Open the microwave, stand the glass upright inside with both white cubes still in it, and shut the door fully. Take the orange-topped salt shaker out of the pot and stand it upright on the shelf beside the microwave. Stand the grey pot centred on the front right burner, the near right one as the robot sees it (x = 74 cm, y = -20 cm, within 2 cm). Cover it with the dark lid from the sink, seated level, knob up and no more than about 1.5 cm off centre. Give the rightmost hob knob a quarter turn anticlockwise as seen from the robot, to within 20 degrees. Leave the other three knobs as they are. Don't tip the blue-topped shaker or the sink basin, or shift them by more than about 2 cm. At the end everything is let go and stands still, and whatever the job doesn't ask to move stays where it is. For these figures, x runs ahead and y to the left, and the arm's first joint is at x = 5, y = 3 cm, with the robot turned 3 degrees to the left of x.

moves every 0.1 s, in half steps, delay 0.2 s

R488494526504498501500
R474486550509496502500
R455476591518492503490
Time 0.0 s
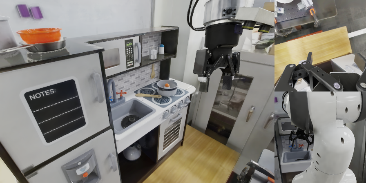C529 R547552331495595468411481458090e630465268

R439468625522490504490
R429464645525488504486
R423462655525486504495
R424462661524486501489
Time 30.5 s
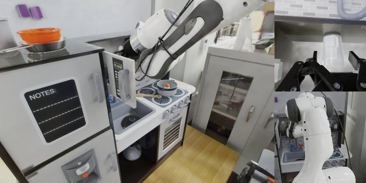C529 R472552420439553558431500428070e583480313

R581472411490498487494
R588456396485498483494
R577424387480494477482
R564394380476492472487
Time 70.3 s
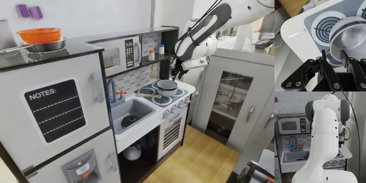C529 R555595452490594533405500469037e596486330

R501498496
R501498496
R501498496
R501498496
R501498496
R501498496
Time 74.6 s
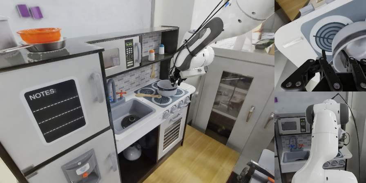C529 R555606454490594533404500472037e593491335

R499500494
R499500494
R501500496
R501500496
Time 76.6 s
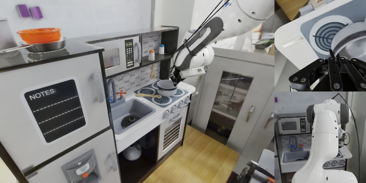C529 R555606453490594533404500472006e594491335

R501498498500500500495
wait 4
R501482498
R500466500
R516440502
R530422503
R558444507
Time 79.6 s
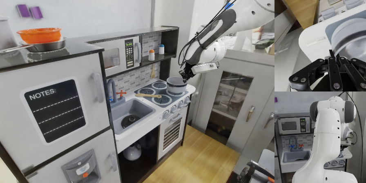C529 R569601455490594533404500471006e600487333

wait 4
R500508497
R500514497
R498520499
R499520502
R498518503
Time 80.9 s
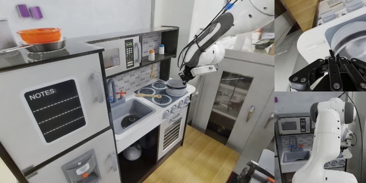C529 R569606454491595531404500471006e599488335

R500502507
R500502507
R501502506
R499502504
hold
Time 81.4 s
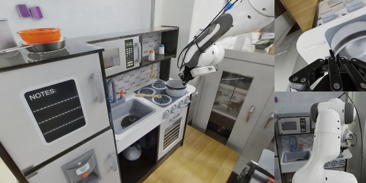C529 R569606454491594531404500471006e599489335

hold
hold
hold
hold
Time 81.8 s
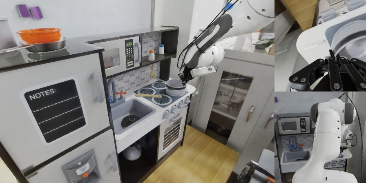C529 R569606455490594532404500471006e599489336

R501500498500500500531
R501500498500500500531
R501500498500500500530
R501500498500500500521
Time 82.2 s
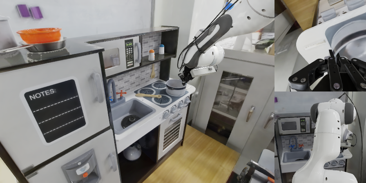C529 R569606455490594533404500471016e599489336

R501500498500500500512
hold
hold
hold
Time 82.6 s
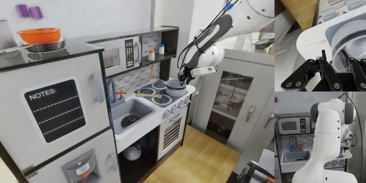C529 R569606455490594533404500471037e599489335

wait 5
R501480496
R502460494
R492420484
R486384472500496500500
R451396439498488499500
R420422411498482499500
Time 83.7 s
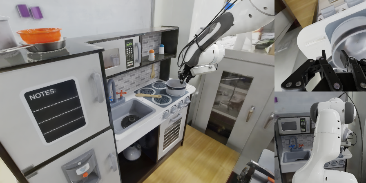C529 R568600456489593535404500471037e600487333

R395460387497476498505
R386486379498474496505
R388496383498472496506
R392494391502474497500
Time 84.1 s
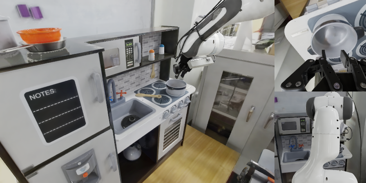C529 R553591445484593533408498461042e599481325

R395492397502474497500
R396488399505474496500
R394488401504474498505
R393488403504474498505
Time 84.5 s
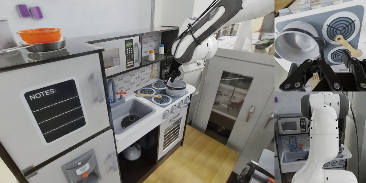C529 R534592430479593531415498448044e596478320

R393488403504474498506
R394488405507474498500
R392490407507474498500
R392494407506476499500
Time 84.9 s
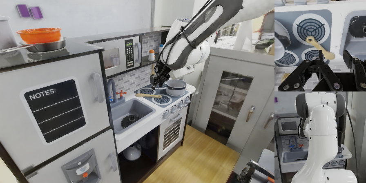C529 R515591416474592529423498436050e593477316

R399520415504480498500
R403546426504484498500
R423578449504492498500
R439604468
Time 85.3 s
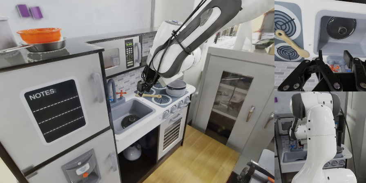C529 R498592401469591526433499426050e588478314

R457604487
R469596501
R474568510
R476544514
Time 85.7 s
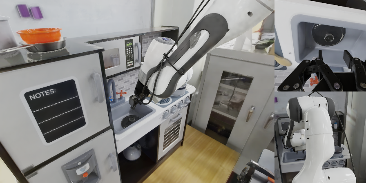C529 R491607394469591525435499424050e581483316

R481520515
R485506516
R489498514
R492496514
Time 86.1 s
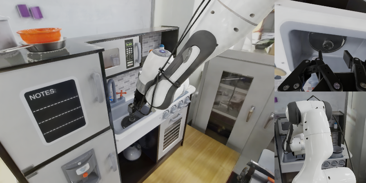C529 R489613394469591526435499424050e578487319

R492498514
R493498512
R493500510
R495502506
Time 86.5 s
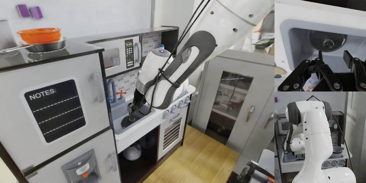C529 R489613395469591527435500424050e577487318

R498504503
hold
hold
R504500498
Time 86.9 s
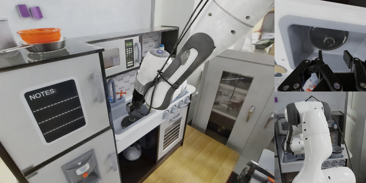C529 R488613396469591528434501425050e576488318

R504498498
R502498497
R502498497
R502498497
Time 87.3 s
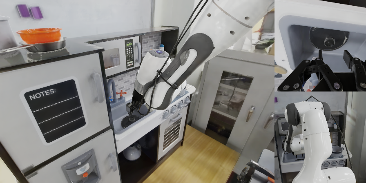C529 R488613396470591528434501425050e576488319

R502498497
R501498498
R501498498
R501498498
R501498498
R501498498
R501498498
R501498498
R501498498
R499512502
R495526504
R492542507
R490556510
R485560513
R478554519
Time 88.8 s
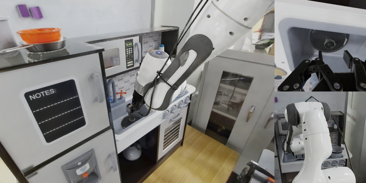C529 R489616396471592527434501425050e575489319

R477546520
R477538520504498505500
R478534519504498505500
R480530520504500505500
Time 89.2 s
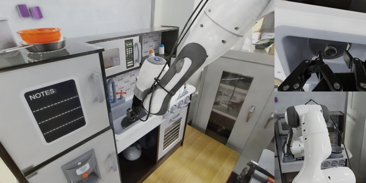C529 R488622396472593526434501425050e573493321

R481528518504500505500
R481528518504500505500
R482526517504500505500
R483522515504500505500
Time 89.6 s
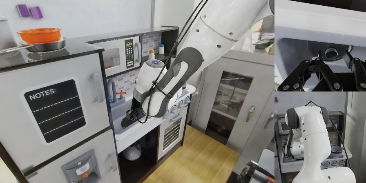C529 R487625397472593525434501425050e571495323

R485516513504500505500
R486514512505500506500
R486512512505500506500
R490512510
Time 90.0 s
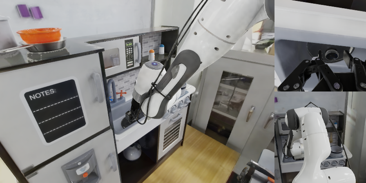C529 R486626398472592526434501425050e571496323

R494510508
R496504505
hold
R502496501
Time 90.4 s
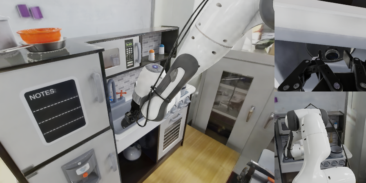C529 R485628399470591527434500425050e570498324

R503496500
R503496500
R504498498
R504498498
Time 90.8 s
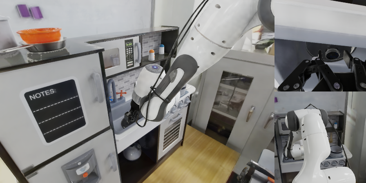C529 R485627399470591528434500425050e570498324

R502498497
R502498497
R502498497
R502498497
R502498497
R502498497
R502498497
R502498497
R502498497
R502498497
R502498497
R502498497
R502500497
R502500497
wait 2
R501500498498500499460
R500500500498500499460
R500500500498500499460
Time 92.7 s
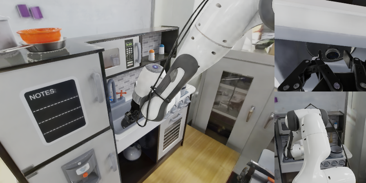C529 R485627399470591528434500425048e570498324

R500500500498500499461
R500502500498500499469
R500502500500500500469
R500502500500500500469
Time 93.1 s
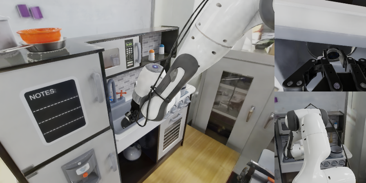C529 R485627399470591527434501425031e570497324

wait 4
R500478500
R500456500
R502408501
R506368499
R524340498500504500490
R541330496500508500490
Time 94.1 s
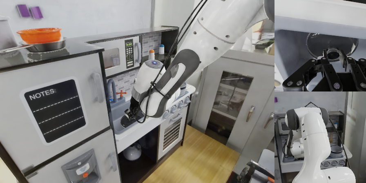C529 R484619400470591528433501426031e573493321

R566338503498514499490
R584350509498518499490
R606388536500522500490
R620422557499524502490
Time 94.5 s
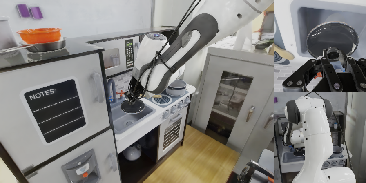C529 R490595402472591529429501429031e582482314

R630460580499526502490
R632486594500526500490
R627498600502524501490
R621500601502522501490
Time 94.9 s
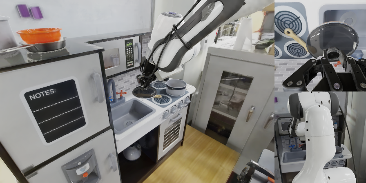C529 R508585412476592532420500440031e590476311

R617498603502520501490
R617496608503520500490
R614496611503520500490
R612498617503520500490
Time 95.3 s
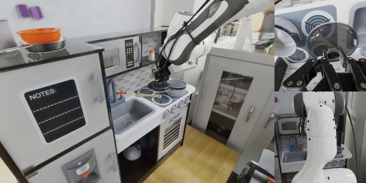C529 R528585426480592535412500452031e595476314

R600504615503518500490
R593514615503514500490
R573530599503508500490
R555544586
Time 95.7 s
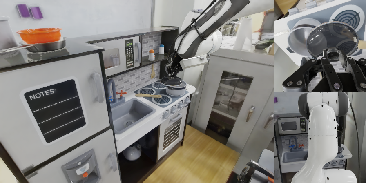C529 R548585441485592537407499464031e598477319

R532544567
R516538555
R499522544506496499490
R491510538507496500490
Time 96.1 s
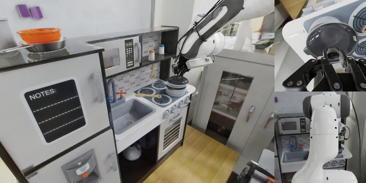C529 R556590446487592536406500466031e598480324

R489502534507496500490
R488500531507496500490
R490500530507496500490
R491502528507496500490
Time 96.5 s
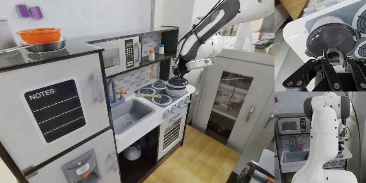C529 R556592447487593536406500466031e597481325

R492502527506496502490
R497504520
R500502513
R501500506
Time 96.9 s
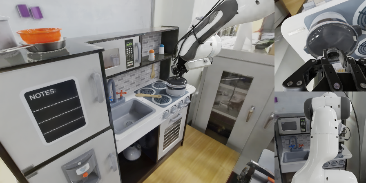C529 R555592450486592538407500464031e597482327

hold
R498496496
R499498494
R501498496
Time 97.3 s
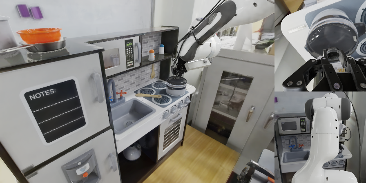C529 R555592452485591538407500464031e597483328

R501498496
R501498496
R501498496
R501498496
R501498496
R501498496
R501498496
R501498496
R501498496
R501498496
R502500494
R502500494
R502502494
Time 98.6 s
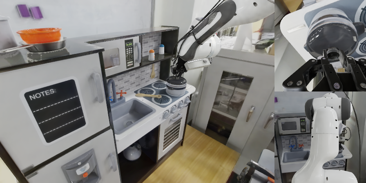C529 R555592452485591538407500464031e597483328

R501502496
hold
hold
R500506500
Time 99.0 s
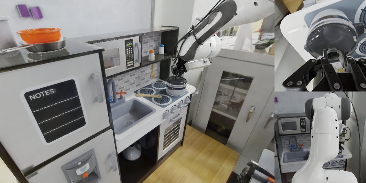C529 R555592451485591538407500464031e597483328

R499512502
R499514502
R498518503
R495520506
R495518509
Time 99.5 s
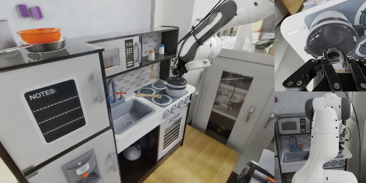C529 R555593450485592537407500464031e597483327

R496514512
R496512512
R495510514
R495510514
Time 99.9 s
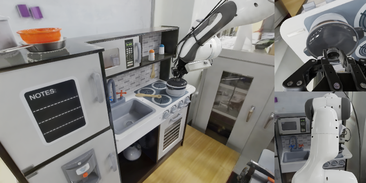C529 R555594450485592537407500464031e597483328

R496510512
R497508510
R497504510
R497504508
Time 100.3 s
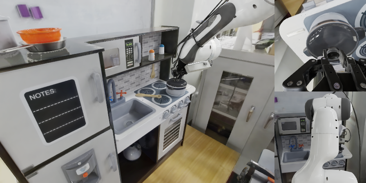C529 R555595450485591538407500464031e597483328

R498504506
R499502504
hold
hold
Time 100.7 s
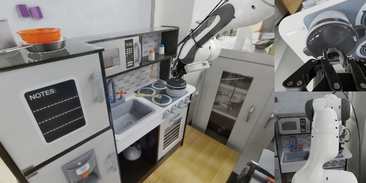C529 R555595451485591538407500464031e597484329

hold
hold
R502502497
R502502497498500499523
R502502497498500499523
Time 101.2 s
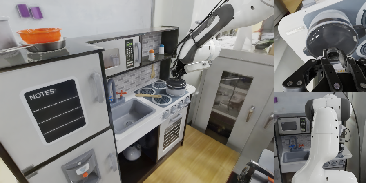C529 R554595452485591539407500464031e597484329

R502502497498500499523
R501500498498500499517
R501496498498500499508
R500492500
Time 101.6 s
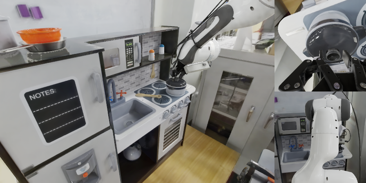C529 R555596451485591538407500464054e597484329

R500492500
R502494501
R503494500
R503496500
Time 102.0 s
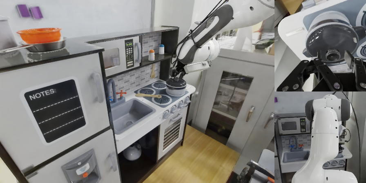C529 R554595451485592537407500464054e597484329

R502498497
R502498497
R506480489
R509462482
R533438454503498502493
R553420427505496504493
R585440399500504513485
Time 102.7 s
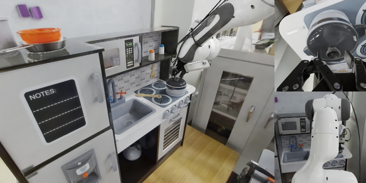C529 R556591451485591538407500464050e599481325

R608464379495512519491
R607508381478538529491
R594540388464558533500
R570560405452572536500
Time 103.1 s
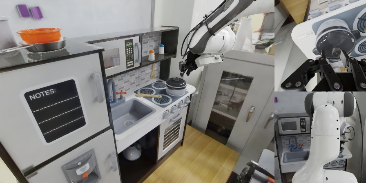C529 R570586438480592534404489474037e606475318

R552568419445582538500
R543566435442586539500
R542566446441590538500
R541568456439590534500
